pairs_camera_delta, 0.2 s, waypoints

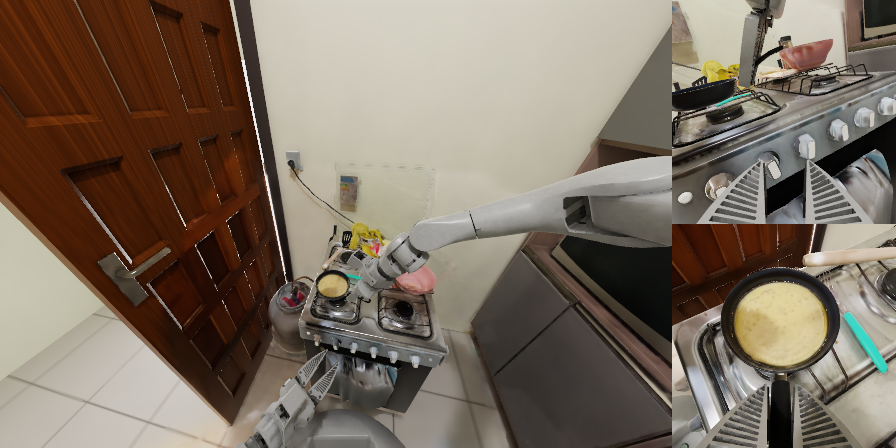R 58 267 713, -33 60 73, 67 -40 63, 23. L -20 431 610, 59 -22 77, 74 52 -42, 38. Base. Camera 665, 0 -85 -53

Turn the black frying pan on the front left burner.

R: position x=-1 y=-5 z=-1 rotation rx=+0.6 ry=-0.6 rz=-0.1 grip=-23 | L: grip=+2 | base forward=+0 left=+0 turn_left=+0.0
